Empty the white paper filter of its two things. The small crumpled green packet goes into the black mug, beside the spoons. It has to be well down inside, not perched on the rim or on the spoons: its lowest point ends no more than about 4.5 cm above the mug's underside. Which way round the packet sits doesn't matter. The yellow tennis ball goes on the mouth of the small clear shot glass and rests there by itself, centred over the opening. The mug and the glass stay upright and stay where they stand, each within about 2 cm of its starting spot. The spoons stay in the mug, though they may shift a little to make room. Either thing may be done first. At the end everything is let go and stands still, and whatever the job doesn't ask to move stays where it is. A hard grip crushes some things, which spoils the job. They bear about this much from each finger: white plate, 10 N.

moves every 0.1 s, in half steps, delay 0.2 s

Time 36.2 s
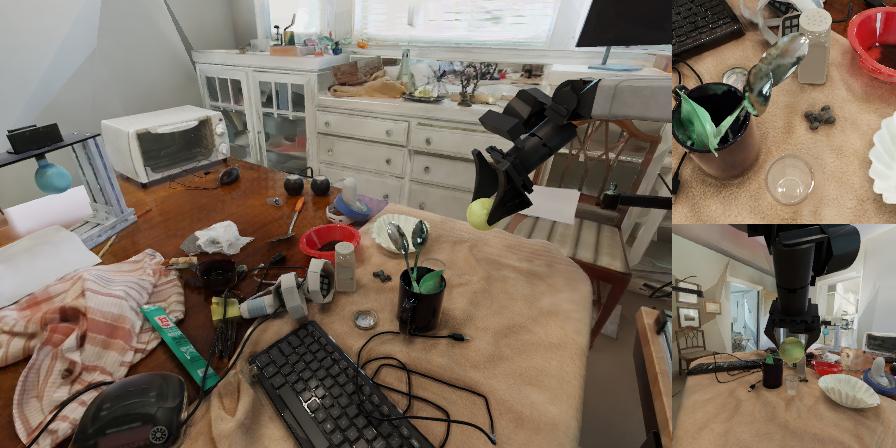C530 R566584396428568490484498599060

R444548498494488527500
R430566496492484533500
R439554501496486528500
R437546502497488530500
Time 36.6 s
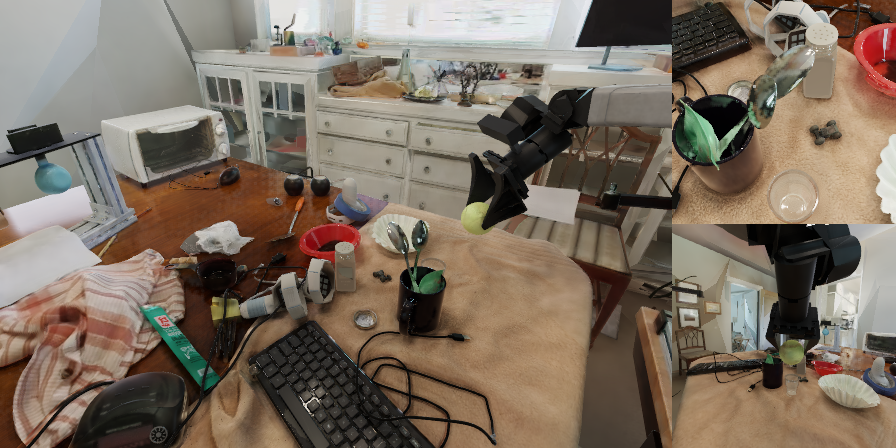C530 R562587396423562486481499598060

R434536499499486531500
R437530496500488529500
R442534491498490522500
R451532488496494515500
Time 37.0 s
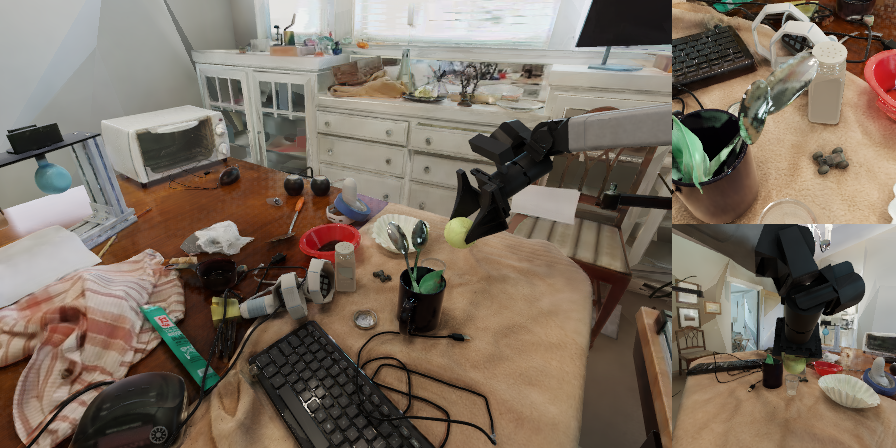C530 R554594396416550479474497597060

R455526489497496512500
R462526489496498507500
R468526489
R474528488
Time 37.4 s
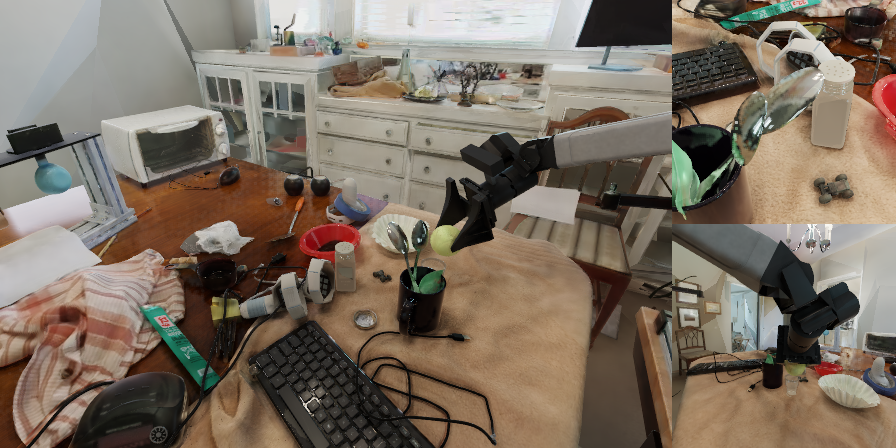C530 R549597395413544476472496596060

R479530488
R482532489
R486534490
R490534491
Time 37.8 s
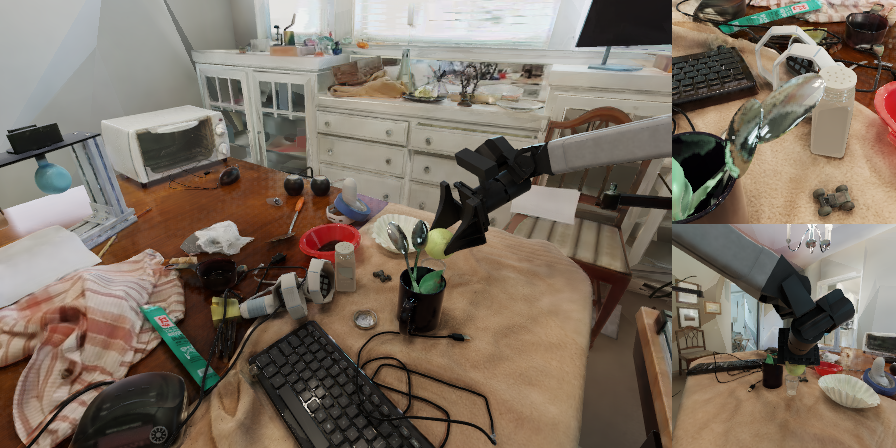C530 R546599395413543476472495596060

R493528490
R493524490
R493520490
R493518490
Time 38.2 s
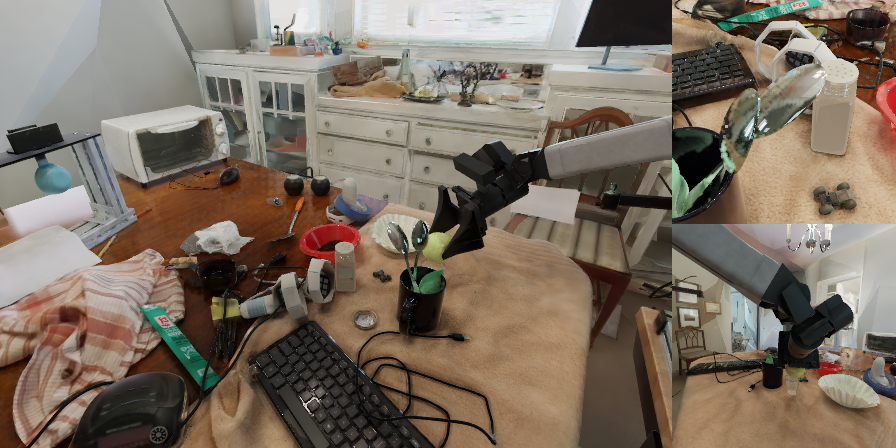C530 R546601395413543476472495596060

R493520490
R493520488
R495518490
R496512493
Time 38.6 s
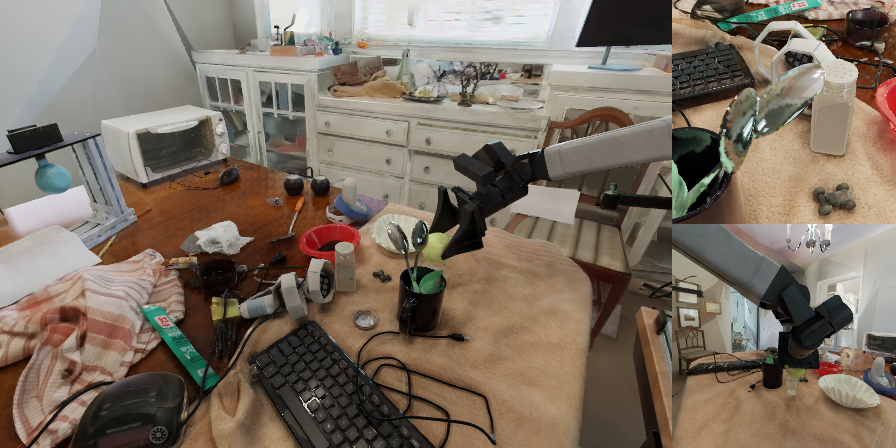C530 R546602395413543476472496596060

hold
hold
hold
hold
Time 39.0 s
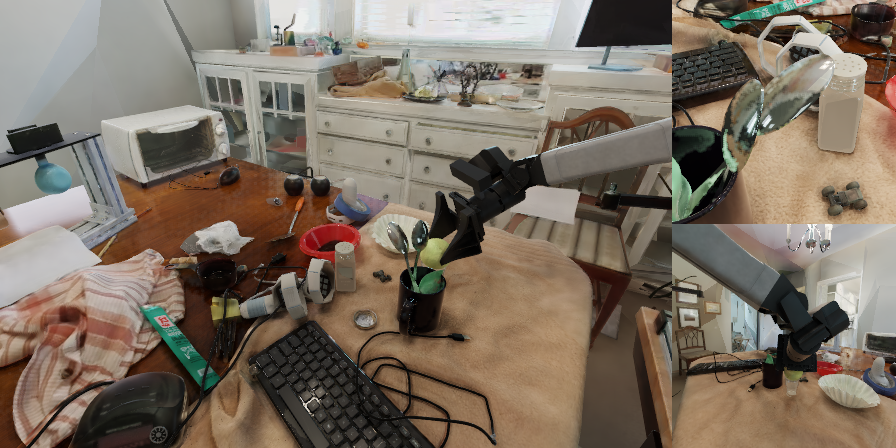C530 R545603393413543475472498596060

hold
R501500502502500499514
R502500501502500499514
R501500502502500499510
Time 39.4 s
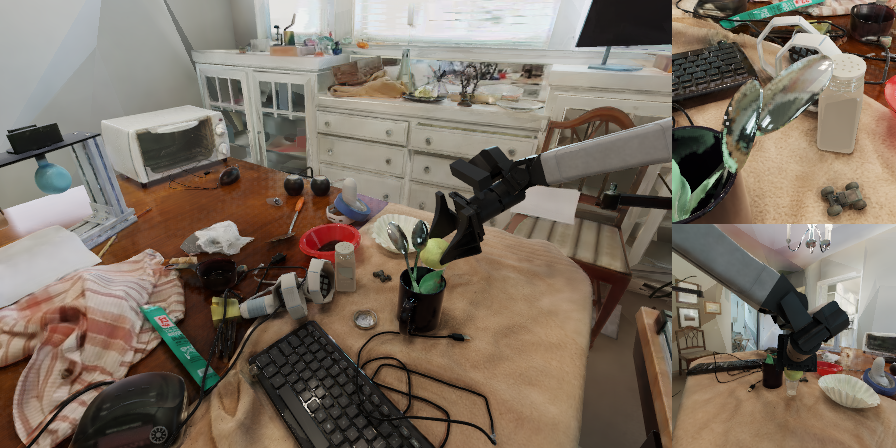C530 R545603393413543475472498596062

hold
hold
hold
hold
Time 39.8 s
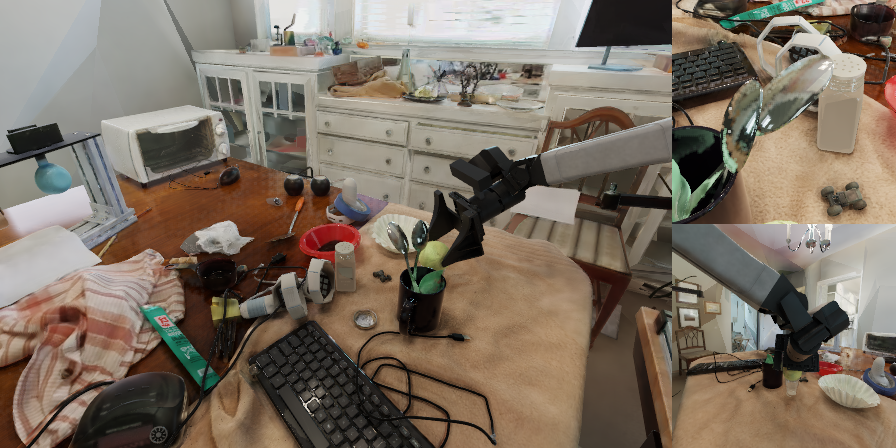C530 R545603393413543475472498596074

R519490506
R536482511
R554472514
R568460518
R573446521498502506500
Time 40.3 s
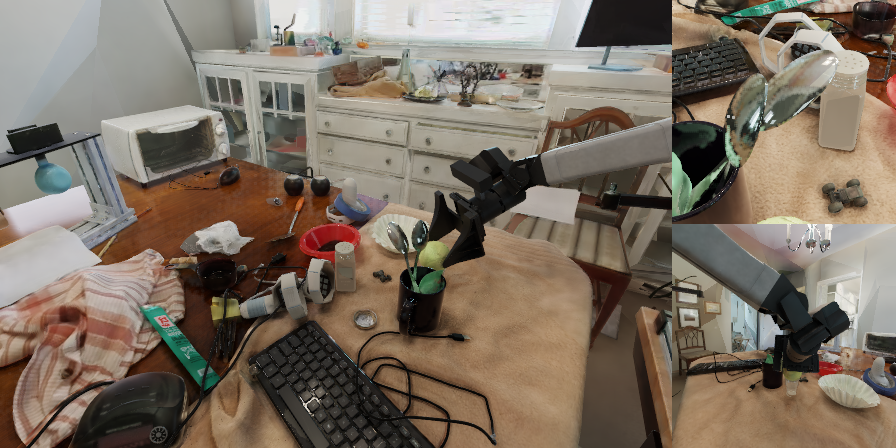C530 R547605394414544475471498596074

R563434518501502511500
R552430509500502513500
R541426504502500513500
R528428498505498512500
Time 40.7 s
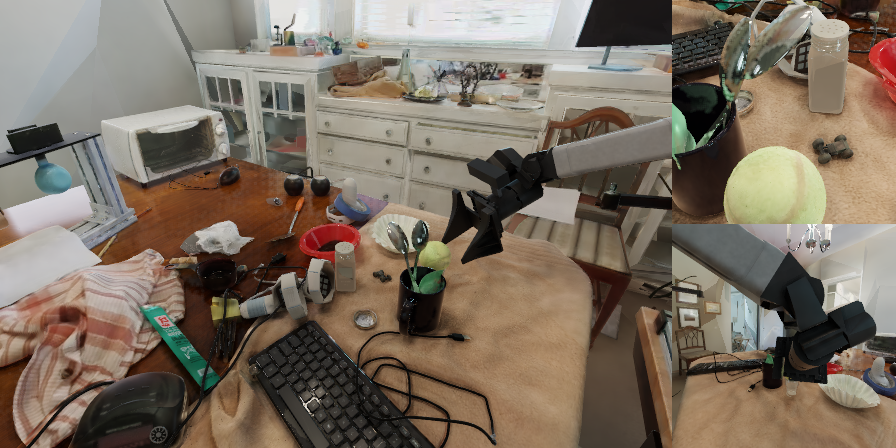C530 R557605398414545477475500597074

R524434497503498511500
R521438498503498511500
R523438500503500511500
R522436504505500512500
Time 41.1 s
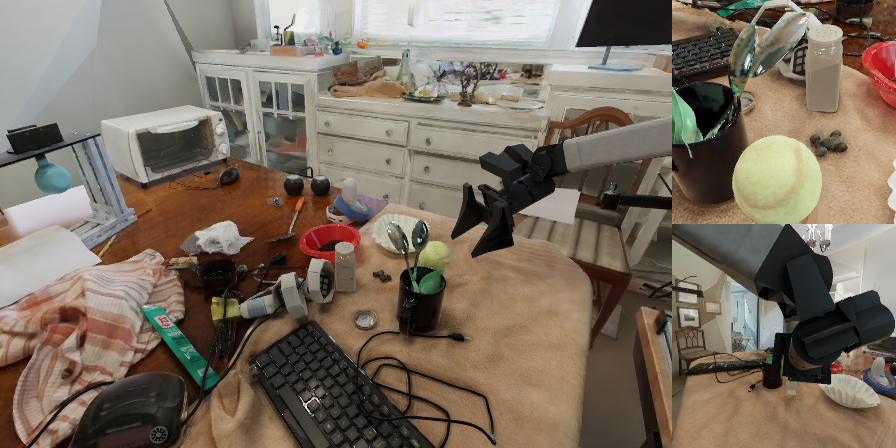C530 R562602399413543477475501597074

R522434504505502512500
R520434504505500510500
R516434503505500510500
R510438501505500510500
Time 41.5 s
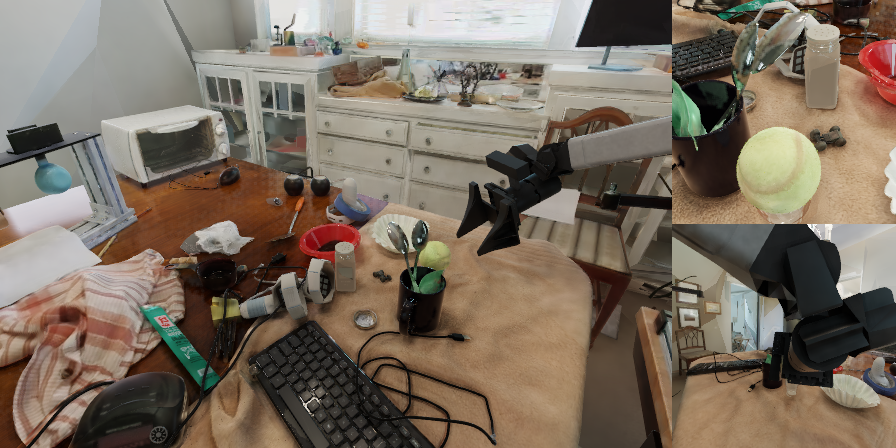C530 R565601400412542478476501597074

R506442500507500510500
R504442499507500510500
R504444499507500510500
R504446499505500510500
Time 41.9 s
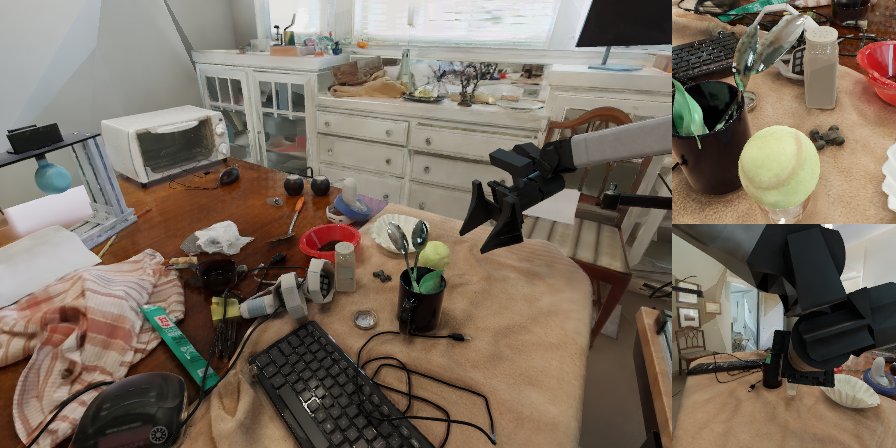C530 R565600400412542478476501597074

R504456499504500507500
R502474499
R501492498
hold
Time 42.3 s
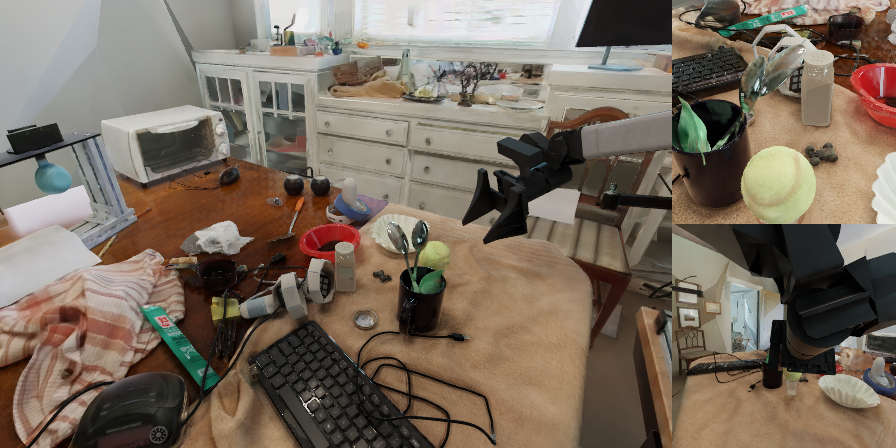C530 R566593400410539479477497597074

hold
hold
R499500504
hold
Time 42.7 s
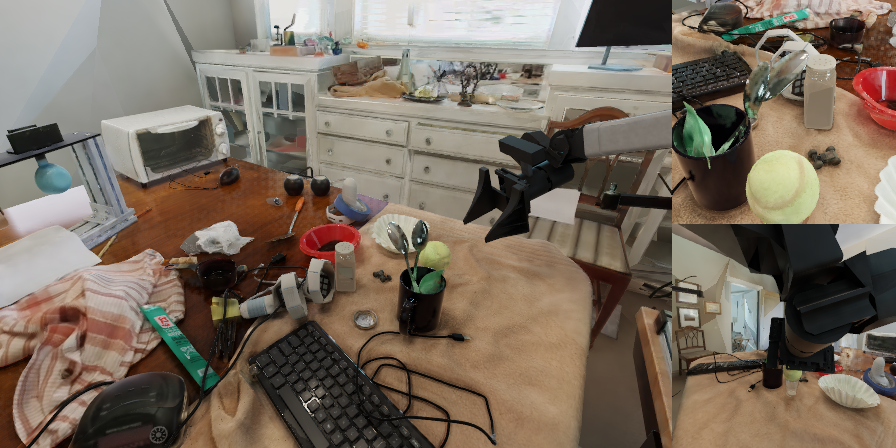C530 R566593399410538479476498597074

R499504502
R500506500
R500506500
R500506500
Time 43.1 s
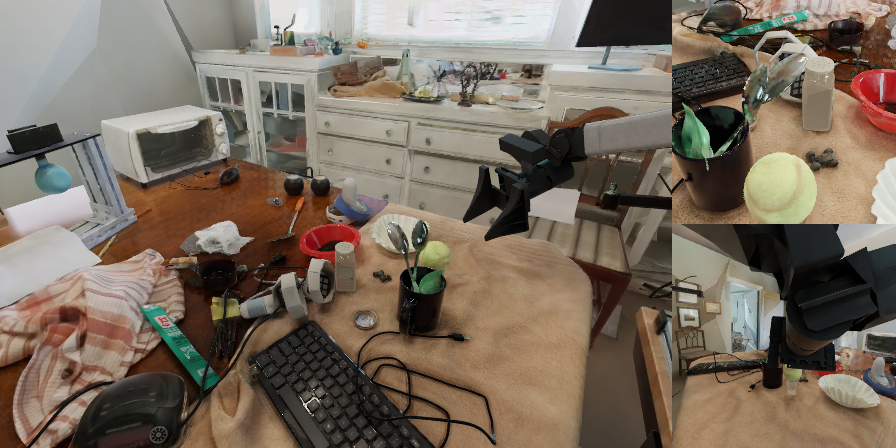C530 R566592400410538479476497597074

R500506500
R500506500
R500506500
R500506500
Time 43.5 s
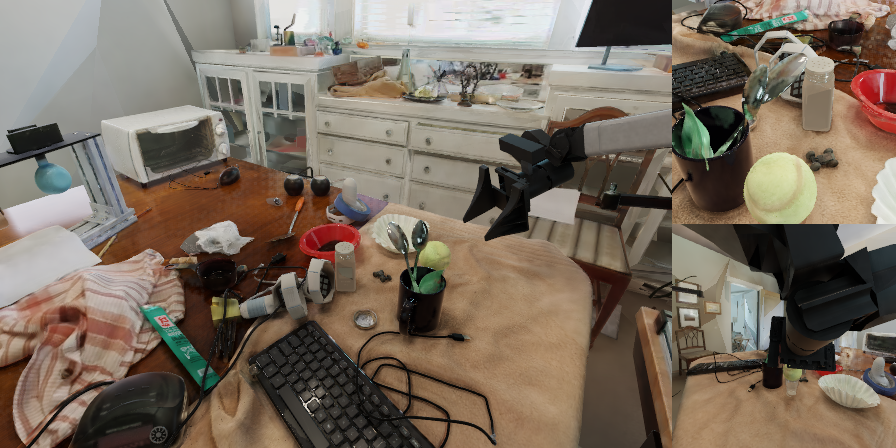C530 R566592400410538479476497597074

R500506500
R500506500
R500506500
R500506500
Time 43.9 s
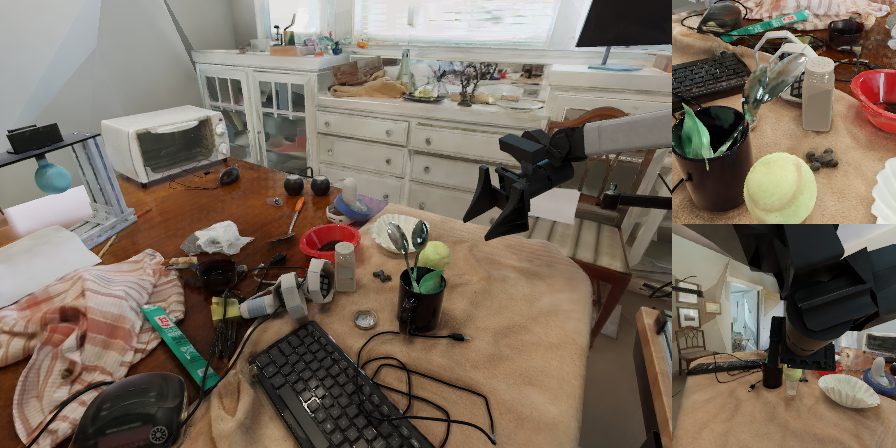C530 R566592400410538479476497597074

R500506500
R500506500
R500506500
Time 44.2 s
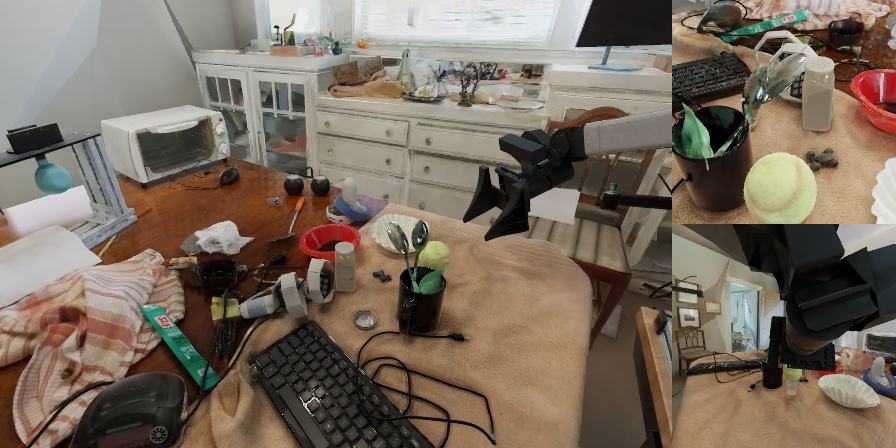C530 R566592400410538479476497597074

done
